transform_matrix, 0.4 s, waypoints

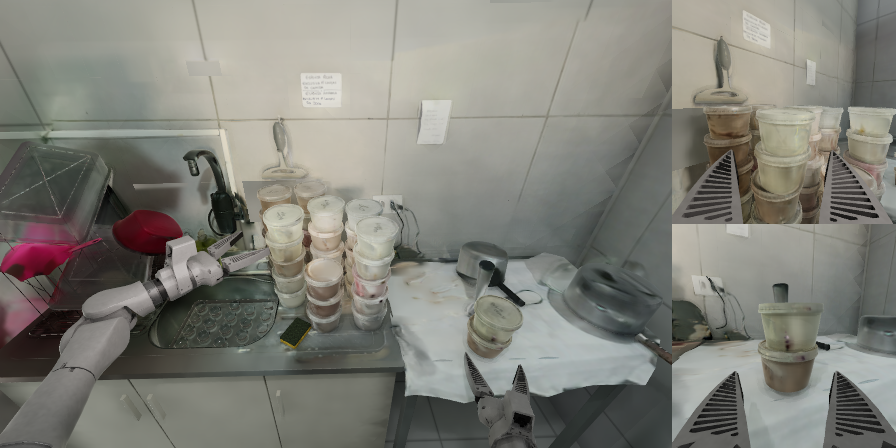R 338 -388 51, 95 -30 -10, -30 -95 2, 119. L 530 268 322, 75 -67 0, -67 -75 0, 119. Base. Camera -108 27 749, 87 0 -50, 0 -100 -1
right matrix: 0.100 -0.297 0.949 0.338 -0.011 -0.955 -0.298 -0.388 0.995 0.019 -0.099 0.051; gripper: 0.119
left matrix: 0.003 -0.665 0.746 0.530 -0.003 -0.746 -0.665 0.268 1.000 -0.001 -0.004 0.322; gripper: 0.119
base: 0.000 0.000 0.000

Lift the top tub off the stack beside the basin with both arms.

right matrix: 0.072 -0.217 0.973 0.350 0.005 -0.976 -0.218 -0.314 0.997 0.021 -0.069 0.074; gripper: 0.120
left matrix: 0.001 -0.665 0.747 0.531 -0.004 -0.747 -0.665 0.268 1.000 -0.002 -0.004 0.322
